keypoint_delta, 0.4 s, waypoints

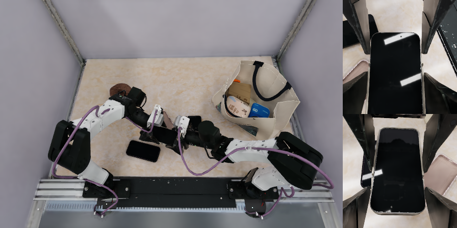R -32 825 353, -92 24 32, 33 -1 95, 75. L -72 825 369, 82 48 -31, -34 -2 -94, 75. Camera 955, -3 87 49, 100 4 0

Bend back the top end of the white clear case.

R500500498503506507503508498 L500500500505500515495500485
